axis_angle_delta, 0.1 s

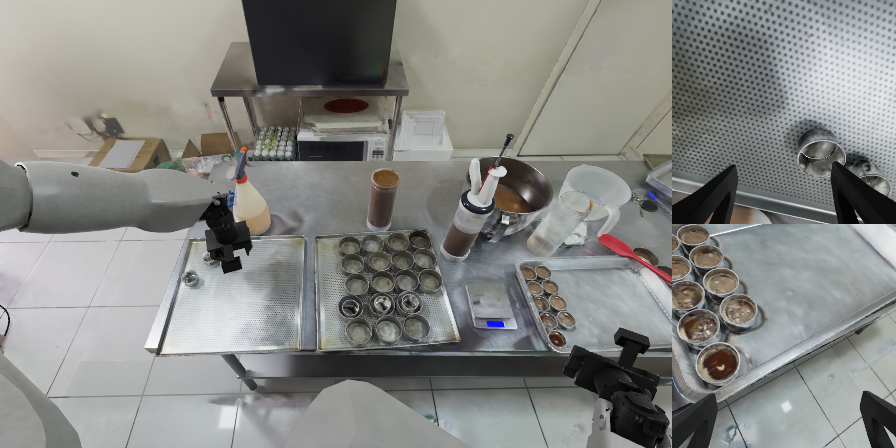R 593 -280 99, 77 -7 -63, 3 -99 15, 89. L 395 570 80, 0 0 -100, -77 64 0, 58. Base. Head 31 51. Camera 121 81 825, 53 33 -78, 53 -85 0

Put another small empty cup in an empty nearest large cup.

right position: 0.0 0.0 0.0; rotation: 0.17 -0.95 0.25 0.1
left position: -0.4 2.8 -0.3; rotation: 0.04 -0.25 0.97 0.9; gripper: 5.9
head: 0.0 -0.1
